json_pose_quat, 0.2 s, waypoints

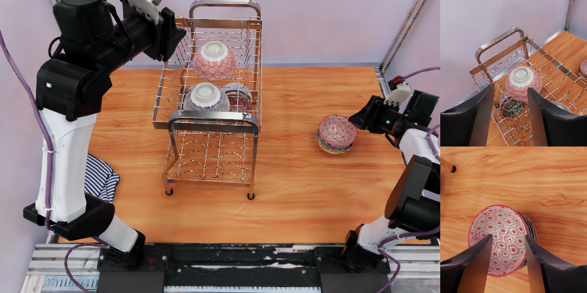R 391 -362 148, 80 33 -50, 14 -91 -38, 37. L 325 139 554, 81 -57 -12, -59 -78 -21, 42. Camera -189 30 962, 51 3 -86, 1 -100 -3
{"right": {"position": [0.391, -0.362, 0.148], "rotation": [0.206, -0.867, 0.027, -0.453], "gripper": 0.037}, "left": {"position": [0.325, 0.139, 0.554], "rotation": [0.133, 0.685, -0.301, 0.650], "gripper": 0.042}}

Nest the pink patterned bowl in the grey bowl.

{"right": {"position": [0.360, -0.371, 0.197], "rotation": [0.202, -0.868, 0.025, -0.454], "gripper": 0.060}, "left": {"rotation": [0.134, 0.685, -0.301, 0.650]}}
